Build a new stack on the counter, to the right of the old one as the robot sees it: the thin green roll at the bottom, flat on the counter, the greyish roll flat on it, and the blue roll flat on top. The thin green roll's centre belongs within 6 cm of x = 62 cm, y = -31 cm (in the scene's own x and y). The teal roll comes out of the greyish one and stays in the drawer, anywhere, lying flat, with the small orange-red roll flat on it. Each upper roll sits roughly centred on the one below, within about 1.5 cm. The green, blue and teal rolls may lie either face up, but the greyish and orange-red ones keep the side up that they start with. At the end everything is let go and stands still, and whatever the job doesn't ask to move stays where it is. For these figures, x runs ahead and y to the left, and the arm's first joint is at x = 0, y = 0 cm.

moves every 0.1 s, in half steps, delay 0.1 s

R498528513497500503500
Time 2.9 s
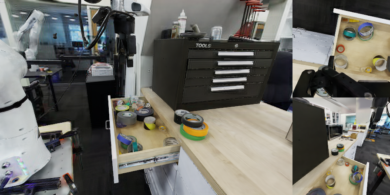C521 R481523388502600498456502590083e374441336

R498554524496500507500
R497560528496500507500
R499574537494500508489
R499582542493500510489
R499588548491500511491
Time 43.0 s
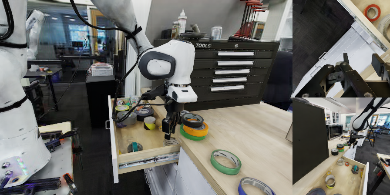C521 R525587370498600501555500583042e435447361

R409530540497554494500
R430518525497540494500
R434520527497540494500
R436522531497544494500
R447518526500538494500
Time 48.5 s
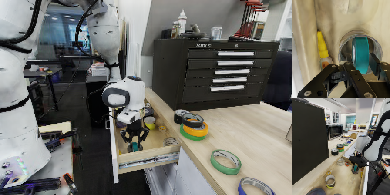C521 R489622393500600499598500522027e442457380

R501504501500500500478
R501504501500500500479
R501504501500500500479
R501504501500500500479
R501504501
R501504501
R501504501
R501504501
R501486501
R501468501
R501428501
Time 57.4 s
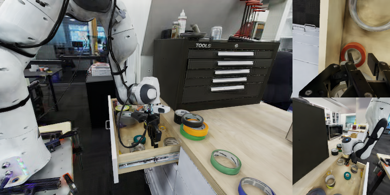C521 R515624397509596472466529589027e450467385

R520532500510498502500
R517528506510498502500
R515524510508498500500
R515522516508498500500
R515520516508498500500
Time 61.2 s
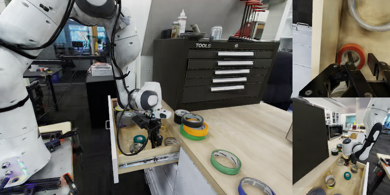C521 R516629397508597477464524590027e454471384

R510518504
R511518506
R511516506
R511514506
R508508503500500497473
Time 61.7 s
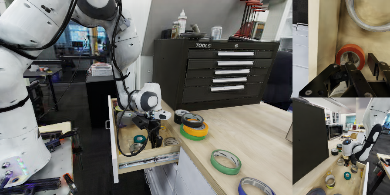C521 R516631398508597477465524590027e454472385

R507504502501500499473
R503498500501500499475
R500496500500500500484
R497498497500500500485
R497498497500500500486
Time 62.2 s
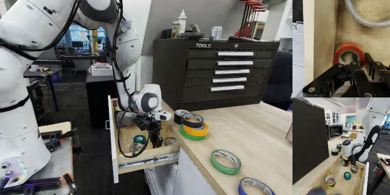C521 R517632398509597477466524591014e454472385

R497496497500500500486
R497496497
R496496498
R497498500
R497498500
R497474500
R497450500
R488410508506500503490
R478374515510500504490
R455376532512498510490
R437390544515498513490
R425416549515498513490
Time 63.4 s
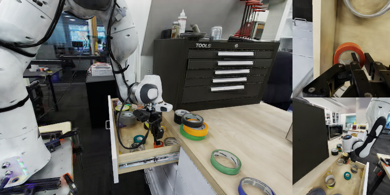C521 R517619402511598483466520592014e450465381

R420454555514498514490
R417482558514498514490
R419500560514498514490
R426514562514498512490
R436520561515498510490
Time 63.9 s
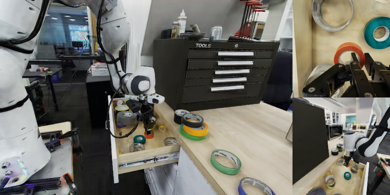C521 R505614414505599491465510593014e444458378

R448522555515498507490
R459524547513498507490
R475520532510500504490
R485524522507500504490
R491528514506500503490
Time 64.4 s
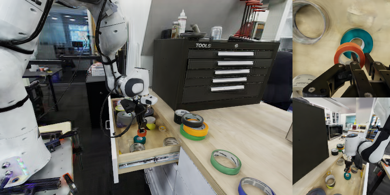C521 R496617423502600497464503593014e445459380

R493530513
R494530514
R495528515
R497526517
R500524517
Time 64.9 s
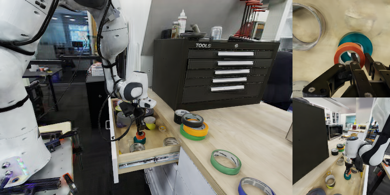C521 R494621423502600499464502593014e447462381

R501524518
R502518517
R505514514
R507508513
R508506512
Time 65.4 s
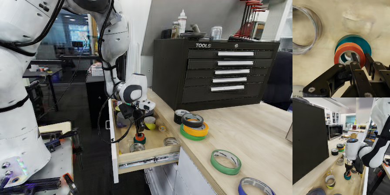C521 R493624424501600499464501593014e448464383

R508504512
R507504510
R505504509
R501504507
R501504504
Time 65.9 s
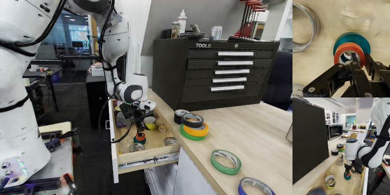C521 R494624425501600500464501593014e448464383

hold
hold
hold
hold
hold
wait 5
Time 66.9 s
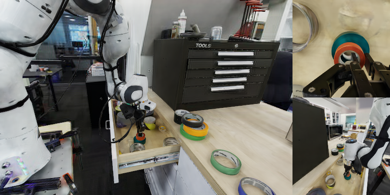C521 R494625426501600500465501594014e449465384

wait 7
R493498501
R489498503
R489502503
R489506503
R489508503
R490510501
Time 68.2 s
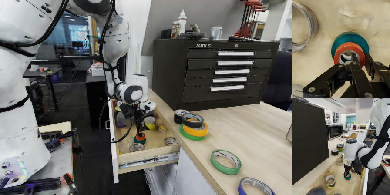C521 R494625426501600500464501593014e449465384

R492510500
R493510501
R493508501501502501515
R493508501501502501515
R494508503501502501515
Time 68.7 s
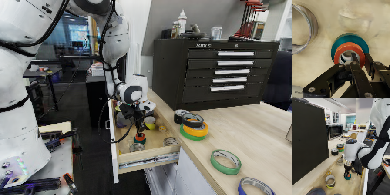C521 R493626426501600499464501593017e449465384

R497506503503500500508
R498504504
R500502506
R498500504
hold
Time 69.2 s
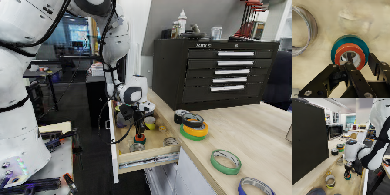C521 R493627426500600500464501593029e449466384

hold
hold
hold
R496474493
R490448487
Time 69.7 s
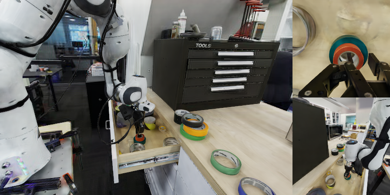C521 R493627426501600501464500593029e449465384

R486426453500502500500
R481406419497504500500
R480416395497504500505
R480434392496502501505
R478454405
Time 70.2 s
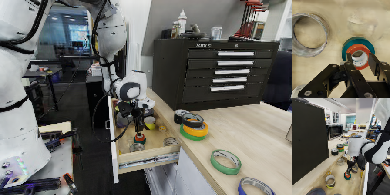C521 R492618417501600501467499594032e445458377

R480468425
R484478452499500501500
R489492471
R492502483
R495508489
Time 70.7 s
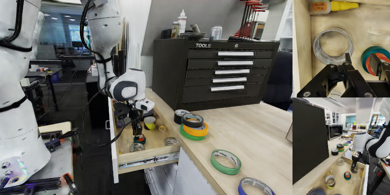C521 R490615405500600500468500595034e443454371

R499512487
R502516487
R505520485
R506522483
R507520485
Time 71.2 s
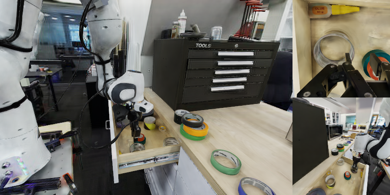C521 R488617404500600501468499595034e444454371

R507514487
R509508492
R510504493
R510502493
R509502495
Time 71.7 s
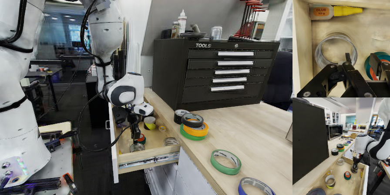C521 R488619403500600501468499595034e445456371

R507502499
R504502502
R501502504
R501502504
hold
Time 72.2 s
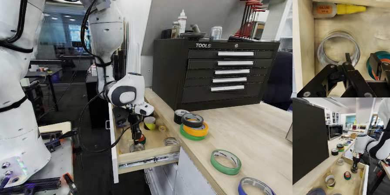C521 R489619402500600500467500594034e445456372

hold
hold
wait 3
R500516500
R501534501
R501546501
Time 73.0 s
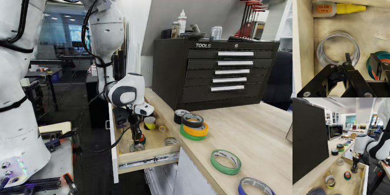C521 R489620402500600500467500594034e446457372

R503552503500502500500
R503546506
R504538504
R504526504
R504516504
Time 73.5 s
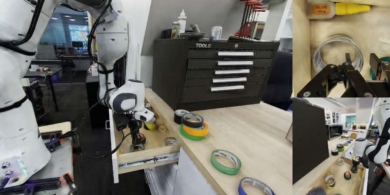C521 R489627402500600500468500595034e450462376

R503508503
R503504503
hold
hold
R500500503501502499466
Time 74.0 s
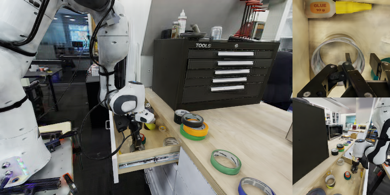C521 R490629403500600500468500595034e451463377

R500500503501502499466
R499500501501500499468
R499500499500500500477
R499500499500500500487
hold
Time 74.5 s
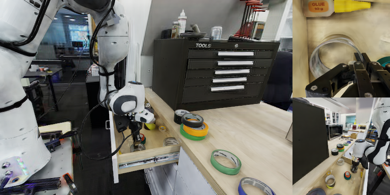C521 R490629403501600500468500595004e451463377

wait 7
R499472499
R499444499
R502398496
R502356490
R506328478
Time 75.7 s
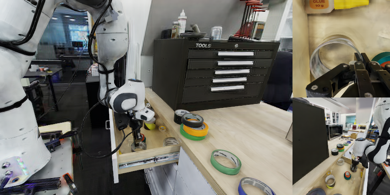C521 R491624404502600501468500595003e448460375

R502360473
R501358463
R510366449
R524362441498498507497
R538378433
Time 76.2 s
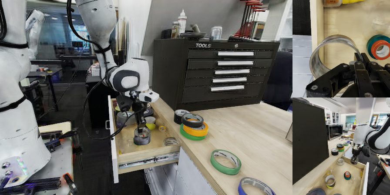C521 R496601400503600501469500595003e434446364

R544398430
R545420435
R532448455500496506497
R539462454500496506497
R545468452503496506497
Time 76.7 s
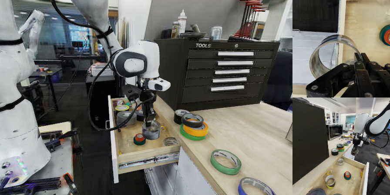C521 R505586388503600500470501595003e424441357

R558468442503496506497
R548474452503498506497
R555476453501498507497
R559480457501498507497
R570480455501496507497
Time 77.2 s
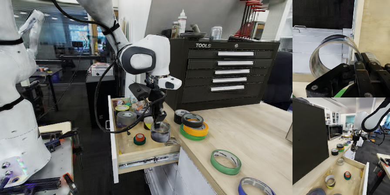C521 R514581378504600499470502595003e425441355

R559486463503496509497
R564486463503496509497
R570484463503496509497
R580482462504498507497
R564484472504498507497
